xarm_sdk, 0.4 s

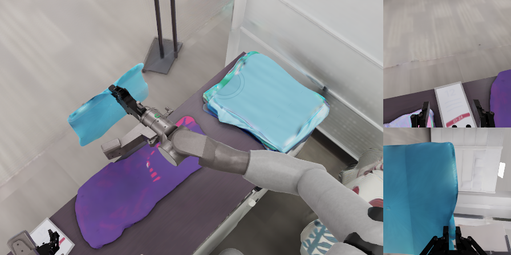R 679 -178 331, 99 1 -14, 14 -1 99, 10. L 573 231 124, 81 -11 -57, -16 -99 -3, 70. Camera 142 58 1195, 32 -32 -89, -71 -71 0
right.set_servo_cartesian([679.5, -178.1, 331.4, 98.1, -0.3, 90.4])
right.set_gripper_position(115)
left.set_servo_cartesian([573.0, 230.9, 124.0, -177.3, -55.1, -11.2])
left.set_gripper_position(850)

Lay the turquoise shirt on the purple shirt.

right.set_servo_cartesian([619.8, -177.6, 303.5, 101.7, 0.0, 90.5])
right.set_gripper_position(0)
